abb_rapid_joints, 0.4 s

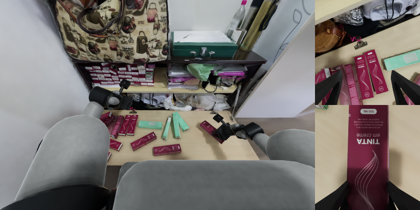R joints 20 55 5 -117 12 44 -38, 436 -318 72, 37 28 -88, 59 -81 -1, 42. L joints 5 41 7 -139 26 76 -9, 522 249 272, 64 -11 -76, -35 -92 -16, 67. Torso joints 11. Base. Camera 65 61 719, 70 0 -72, 0 -100 0
T_ROB_R: MoveAbsJ [19.8,54.5,5.4,-117.0,11.5,43.7,-38.1], vmax, fine, tool0;
T_ROB_R: g_MoveTo 42.0;
T_ROB_L: MoveAbsJ [5.2,40.8,6.9,-139.4,26.1,76.0,-9.1], vmax, fine, tool0;
T_ROB_L: g_MoveTo 66.5;
Set_torso [11.0];
Set_base [0.0,0.0,0.0];

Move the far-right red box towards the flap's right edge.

T_ROB_R: MoveAbsJ [15.7,51.5,7.1,-109.5,12.1,44.6,-38.1], vmax, fine, tool0;
T_ROB_R: g_MoveTo 36.4;
T_ROB_L: MoveAbsJ [10.2,50.4,5.5,-140.7,29.8,67.5,-12.3], vmax, fine, tool0;
T_ROB_L: g_MoveTo 66.3;
Set_base [-0.1,0.0,0.0];
